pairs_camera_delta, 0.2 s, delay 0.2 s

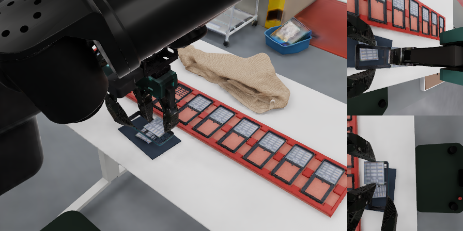R -37 24 982, 0 74 67, -73 -46 51, 51. L -86 13 1032, 52 84 12, -68 49 -54, 54. Camera 763, 0 -74 -67

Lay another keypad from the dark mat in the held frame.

R: position x=-1 y=+11 z=+9 rotation rx=+0.1 ry=+0.8 rz=-0.6 grip=-6 | L: position x=+0 y=+0 z=+1 rotation rx=+0.1 ry=-0.1 rz=-0.2 grip=-14
